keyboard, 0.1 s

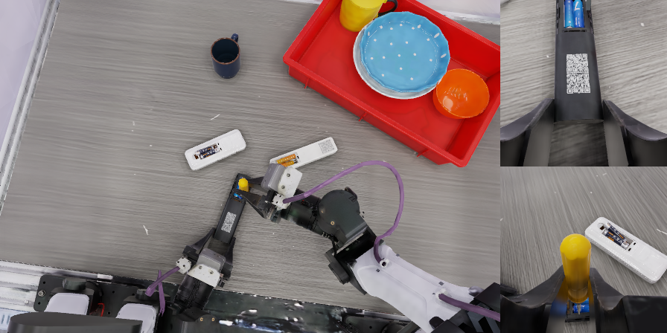R -13 639 104, -90 14 41, 42 1 91, 15. L -55 738 14, 40 21 89, 91 -1 -41, 40. Camera 756, 0 98 22, 100 0 0

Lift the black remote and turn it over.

R> x15 L> x14
